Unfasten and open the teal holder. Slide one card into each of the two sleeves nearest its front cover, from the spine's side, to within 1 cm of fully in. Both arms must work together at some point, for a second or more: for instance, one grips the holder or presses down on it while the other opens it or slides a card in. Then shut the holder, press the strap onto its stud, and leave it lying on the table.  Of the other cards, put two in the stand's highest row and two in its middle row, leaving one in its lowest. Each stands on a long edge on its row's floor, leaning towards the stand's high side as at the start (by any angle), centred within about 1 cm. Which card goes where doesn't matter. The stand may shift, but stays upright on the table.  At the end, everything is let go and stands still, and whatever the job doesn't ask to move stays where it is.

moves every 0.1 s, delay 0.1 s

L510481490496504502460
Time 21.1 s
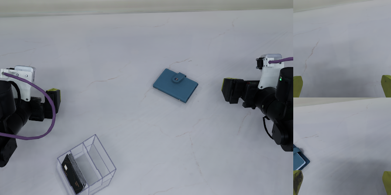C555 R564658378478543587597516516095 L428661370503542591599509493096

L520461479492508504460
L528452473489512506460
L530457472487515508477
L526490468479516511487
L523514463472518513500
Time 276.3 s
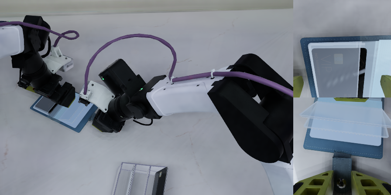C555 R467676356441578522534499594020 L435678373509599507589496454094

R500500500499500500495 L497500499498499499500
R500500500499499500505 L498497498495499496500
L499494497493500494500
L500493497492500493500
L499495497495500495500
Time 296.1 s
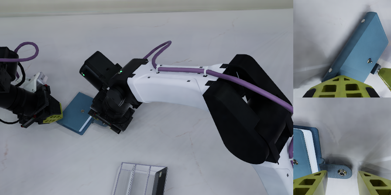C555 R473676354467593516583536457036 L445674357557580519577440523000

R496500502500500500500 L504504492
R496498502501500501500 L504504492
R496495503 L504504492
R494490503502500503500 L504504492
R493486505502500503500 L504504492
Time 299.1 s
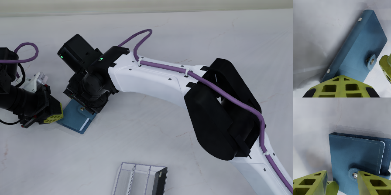C555 R456670366457586526577550460036 L446674357557579520576439522000

R493500492498498502500 L503504491496501499500
R493500493 L503504491496501499500
R495500495 L503504491496501499500
R497500497 L503503492497501499500
L503503492497500499500
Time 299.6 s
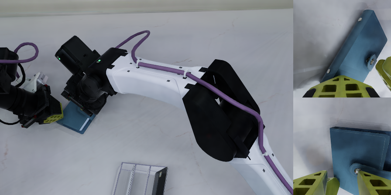C555 R454670364456586524577551461036 L446674357557579520576439522000

L503503492497501499500
L503503492497501499500
L503504492497501499500
L503504492497501499500
L503504492497500499500
R503503500501499499478 L503504491496500499500
R505506498501497497478 L503504491496501499500
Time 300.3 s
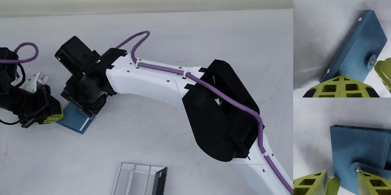C555 R454670364455586524577551461031 L446674357557579520576439522000

R505508498501497497488 L503504491496501499500
R505511498500497496500 L503504491497501499500
R505512498500497496500 L503503492497500499500
R505514498500497496500 L503503492497501499500
R504512498500497496500 L503504491496501499500
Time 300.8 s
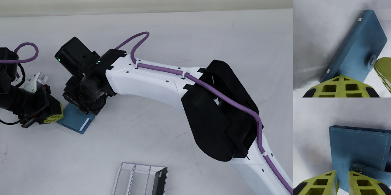C555 R454671364455586524577550461014 L446674357557579520576439522000

R504508498500497497500 L503504491496501499500
R504508498501497497500 L503503492497501499500
R504508498501498497500 L503503492497500499500
R505502498501498498500 L503503492497501499500
R506496497501498498500 L503504492497501499500
R510490495501498498500 L503504491497501499500
R515484493502498499500 L503504492497501499500
R515484493502498498500 L503504491496500499500
R514485493501498498500 L503504491496500499500
R511484496502498499500 L503504491496501499500
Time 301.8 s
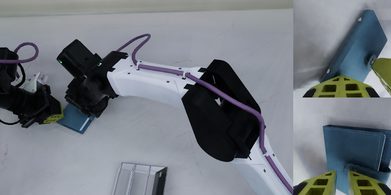C555 R455672363456587523577550461014 L446674357557579520576439522000

R511484496502498499500 L503504491496501499500
R510484496502498499500 L503504491497501499500
R510484497502498499500 L503503492497501499500
R508484498 L503504492497501499500
R506486499 L503504491496501499500
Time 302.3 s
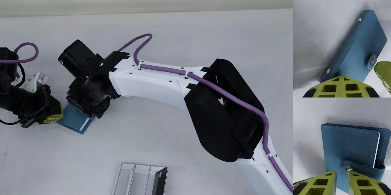C555 R456670362456587523578550463014 L446674357557579520576439522000

R505493500 L503504492496501499500
R504501500 L503504492497501499500
R503506499 L503503492497501499500
R502506499 L503503492497500499500
R501505499 L503503492497501499500
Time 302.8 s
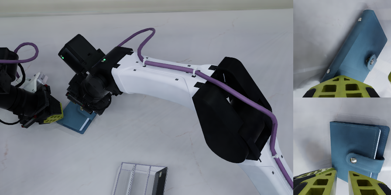C555 R457666362455586524578551465014 L446674357557579520576439522000

R500504500 L503504492497501499500
R500504500 L503504491497501499500
R500504500 L503504492497500499500
R500504500 L503504491496500499500
R500504500 L503504491496501499500
R500503500 L503504491496501499500
R510493495497500497500 L503499491497501499500
R520483490495499494500 L503494492497501499500
R529473486494499492500 L503489492497501499500
R523469490496499495500 L503489493497501499500
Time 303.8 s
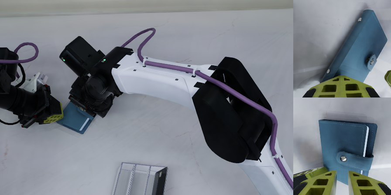C555 R460668359460589520581545463014 L446674357558579520576439522000

R526459493497500497500 L503484492497501499500
R529457493497500497500 L503479494
R534458492496500496500 L502474494
R539463493497503497500 L508462492500502499500
R542469494498506499500 L513451489502504498500
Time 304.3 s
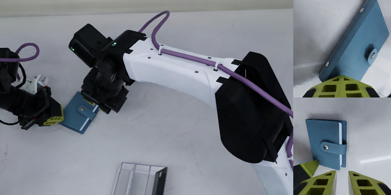C555 R471659356467593515584536460014 L447673354558580516576440525000

R545477494499508499500 L518443486503505496500
R535484496499507500500 L515452489503504496500
R534486499500508501500 L517457484501505495500
R537488501501510501500 L521460479500506495500
R543487502501512502500 L526457476501507494500
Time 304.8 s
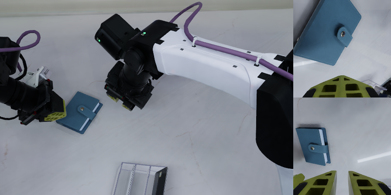C555 R489655354472595514582531452014 L453661349560579512577439519000

R528483506503510504500 L520461483502505495500
R526481508504511505500 L522468480502505494500
R528483508504511504500 L525477476501505493500
R537486506503512503500 L532480468501507492500
R530486508504511503500 L525483473501505493500
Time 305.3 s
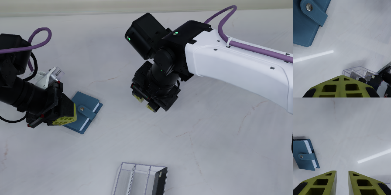C555 R502653353474595517577531444014 L462655341564577507576436512000

R529485508504511503500 L525484476502505493500
R530486507504511503500 L527485478503505492500
R538487506504512502500 L533486472503507492500
R532488507504511502500 L527485480504505492500
R531487507504511502500 L527484482504505492500
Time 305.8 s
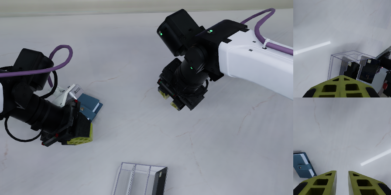C555 R516650354475595520570532436014 L473654329567574498574433506000

R533488506504511502500 L529484481504505491500
R541489505503512502500 L534485474504507491500
R533489506503510502500 L527484480504505491500
R531488504503509502500 L527483483504504491500
R532490502502509501500 L530483482504504491500
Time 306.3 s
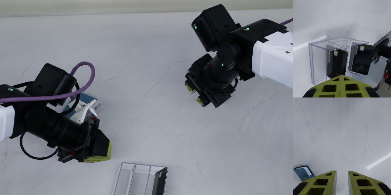C555 R530648356477594525560534427014 L483654319570571492571429498000

R539492499501510500500 L535484475504507490500
R533491500502508500500 L528484482504505491500
R531492497501506500500 L521487491504502492500
R530493496500505500500 L518489496504500492500
R531494496500506500500 L516491495504501493500
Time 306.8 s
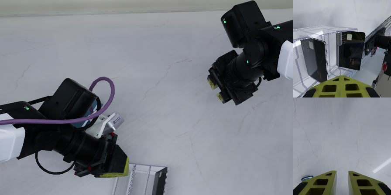C555 R543646357480593530551536421014 L493655310573567486567426493000

R528494496500505500500 L515491496504501494500
R520495495499503500500 L513490500505500494500
R514496495 L510491502505499495500
R507497495 L507495503504499496500
R503496495 L506497504504498496500
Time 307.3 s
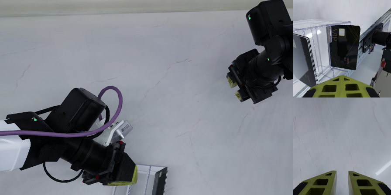C555 R553645358483594531545535418014 L497655306575565483564424491000

R501496495 L506499505504498497500
R501496496 L506501504504499497500
R501496496 L506501505504499497500
R501495496 L506503505504498498500
R501496497 L505501506504498498500
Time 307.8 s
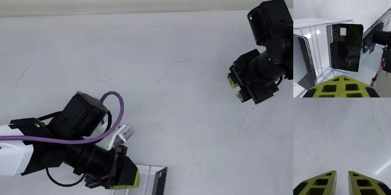C555 R553645357483594530545535418014 L498658305575564483563423491000

R501497498 L505497507505498498500
L504495508505498498500
L503494507504498498500
L503494507504499498500
L502494507504499498500
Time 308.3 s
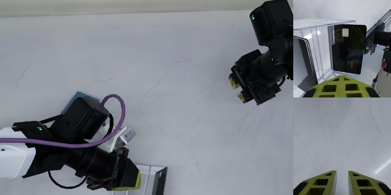C555 R553644356483594530546535418014 L499659305575564484563423490000

L502495506503499498500
L502495505503499498500
L501495504
L501496503
L500496502
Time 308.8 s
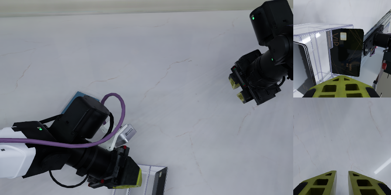C555 R553644356483594530546535418014 L499658306576564486563423489000

L500496501
L500497500
L500497500
L500499500
hold
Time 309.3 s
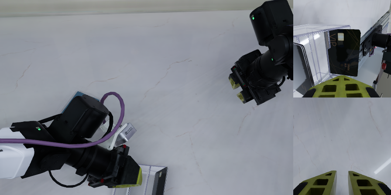C555 R553644356483594530546535418014 L499658306577563487562422488000

hold
L505505500498501502500
L509509500497502503500
L507511501497502503500
L504511502498502503500
L500507502
L498506503501501501500
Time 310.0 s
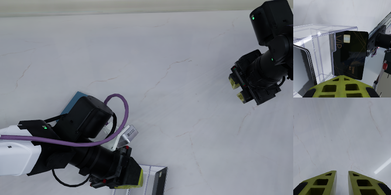C555 R553644356483594530546535418014 L500660306575565485564424490000

L495508503
L493511503501501502500
L490513503
L488516501500500503500
L487515500
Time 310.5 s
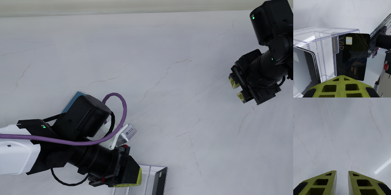C555 R553644356483594530545535418014 L498661307575565486564424489000

L488512501501500502500
L486507502502499501500
L483505501502498500500
L480506501502497501500
L481506501503497501500
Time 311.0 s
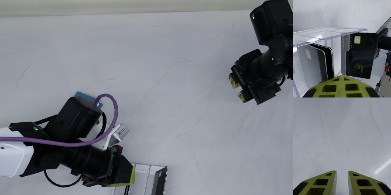C555 R553644356483594530545535418014 L495662308575565489564424490000

L482506501503498501500
L483506501503498501500
L486500501503497499500
L489494500503497498500
L493485500504496496500
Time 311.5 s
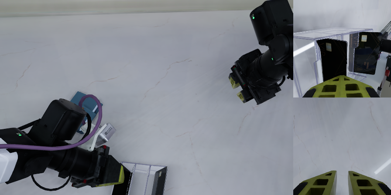C555 R553644356483594530545535418014 L489661309577564495563423490000

L496480500503495495500
L496488499500496497500
L496499499498497500500
L496507499496498502500
L496509499496498503500
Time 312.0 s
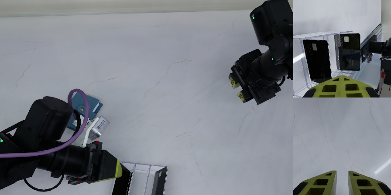C555 R553644356483594530545535418014 L489654310581558502558420486000

L496509498496498503500
L496508498496499503500
L496508498497499502500
L496507499497499502500
L497506499
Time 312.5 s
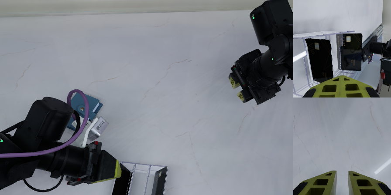C555 R553644356483594530545535418014 L488655309581559502559420488000

L499503499
hold
hold
hold
L511501497498504501500
L522502495495507502500
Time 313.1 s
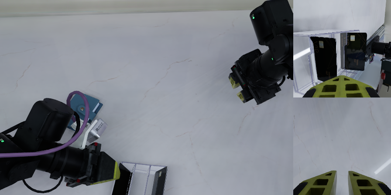C555 R553644356483594530545535418014 L488656309580560501560421490000

L532501494494509503500
L539493496496510501500
L535494498497509500500
L529499499498507501500
L518502499499505501500
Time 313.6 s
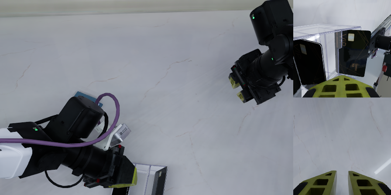C555 R553644356483594530545535418014 L498661307575565486565424492000

L510500500500503500500
L504497503
L500499503502501499500
L498501503
L495504502503501500500
L493506503503501500500
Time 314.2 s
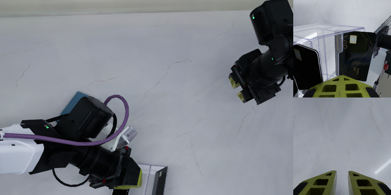C555 R553644356483594530545535418014 L499662307574566485565425492000

L490509502503501501500
L488509503503500501500
L486509503503499502500
L483507503504498502500
L480506504505496502500
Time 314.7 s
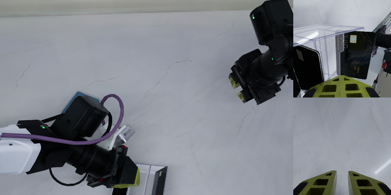C555 R553644356483594530545535418014 L497662307576563485563423491000

L478506504505496502500
L479506503505496503500
L481506503506497503500
L482505503506497502500
L485497502506497500500
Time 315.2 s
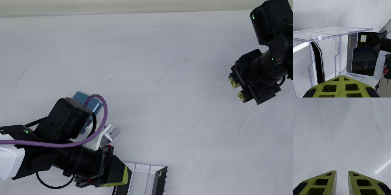C555 R553644356483594530545535418014 L491663309576564492564423492000

L489490501506497498500
L494481501507497496500
L498474501507496493500
L500479502505497495500
L500488501502498497500
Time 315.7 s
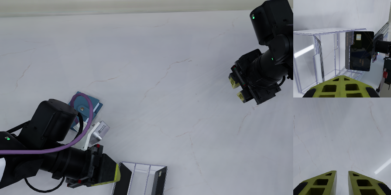C555 R553644356483594530545535418014 L488658309579561500561421490000

L500496502
L500497502
L500497502
L500497502
L500497501
L500497501
L501497501
L501497501
L501497501
L501497501
L501497501
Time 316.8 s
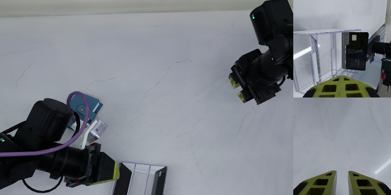C555 R553644356483594530545535418014 L487657309580560501560421490000

L501498501
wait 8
L509502499498503501500
L516504497497505503500
L517506496496506503500
L515510493495506504500
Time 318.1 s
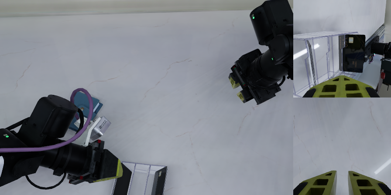C555 R553644356483594530545535418014 L490656310579561499560421490000

L512512494496505504500
L511512494496505504500
L508512495496504504500
L505513496497503503500
L504512495498503503500
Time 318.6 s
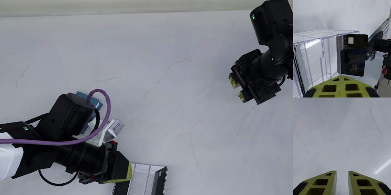C555 R553644356483594530545535418014 L494658310577563493563423490000

L503513494498504503500
L503513495498504503500
L502511496499503502500
L502508496500503502500
L502506496501503501500
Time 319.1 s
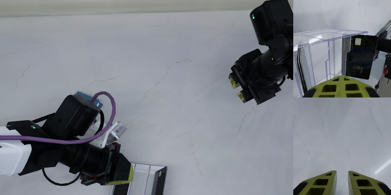C555 R553644356483594530545535418014 L494661309575565490565424492000

L502506496501503501500
L502506496501503501500
L502506496501503501500
L501505497501503501500
L501503499
hold
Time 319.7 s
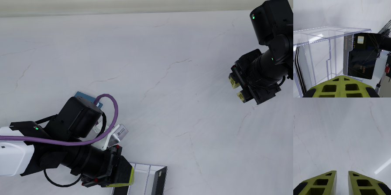C555 R553644356483594530545535418014 L495663308574566488565425491000

hold
hold
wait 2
L503498500
L506497499499501499500
L509497499
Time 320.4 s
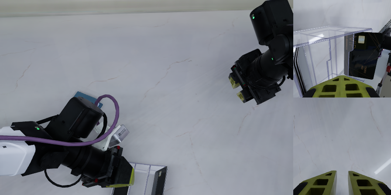C555 R553644356483594530545535418014 L495663308574566488565425489000

L509498499498501500500
L508496498
L506494499497499499500
L497486500499495497500
L489480502500492495500
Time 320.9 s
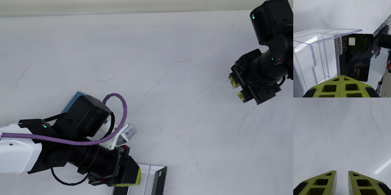C555 R553644356483594530545535418014 L498661308574565486564424487000

L489481501501493495500
L490490499499495497500
L491502498496496500500
L491506498495496501500
L492506498495496501500
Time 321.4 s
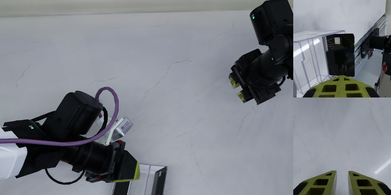C555 R553644356483594530545535418014 L498655308578562491560422485000

L492505498495496501500
L494503498496497501500
L497499499
L499498498
L499499498
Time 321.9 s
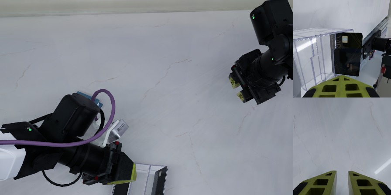C555 R553644356483594530545535418014 L496657308578562492562422490000

L499500498
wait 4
L504503497498502501500
L509506496497504502500
L514509496496505503500
L518510497496506504500
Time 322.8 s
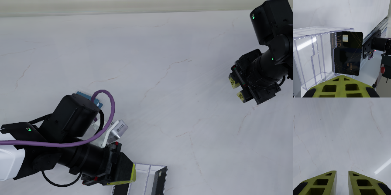C555 R553644356483594530545535418014 L496658308577563490562422491000

L515506498498505502500
L510504499500504501500
L503504500
L500505501501502501500
L497508501
L495510500502502501500
